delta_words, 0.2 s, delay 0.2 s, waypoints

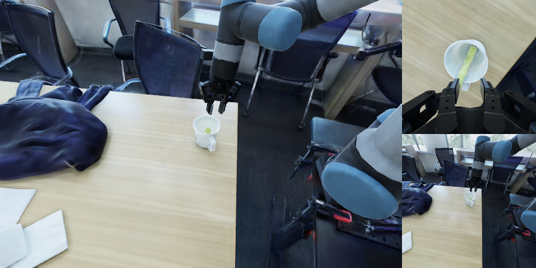R 50 413 462, -13 96 -23, 92 20 32, 32. Camera 576, 1 76 65, 100 -1 0

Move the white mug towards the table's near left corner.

R up 3 away 1 tipaway 1 tipleft 1 open 1
